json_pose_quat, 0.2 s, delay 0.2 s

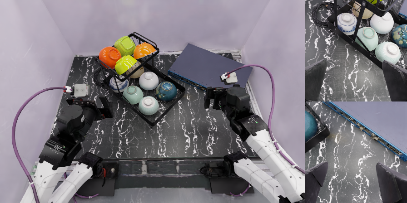R 286 -242 199, 90 8 -43, 9 -100 2, 80. L 221 251 264, 96 -9 -27, -5 -99 15, 91. Camera -126 25 850, 51 2 -86, 0 -100 -2
{"right": {"position": [0.286, -0.242, 0.199], "rotation": [0.018, -0.843, -0.044, -0.535], "gripper": 0.080}, "left": {"position": [0.221, 0.251, 0.264], "rotation": [0.075, 0.798, 0.022, 0.597], "gripper": 0.091}}

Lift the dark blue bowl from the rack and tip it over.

{"right": {"position": [0.323, -0.188, 0.196], "rotation": [0.067, -0.823, -0.097, -0.556], "gripper": 0.079}}
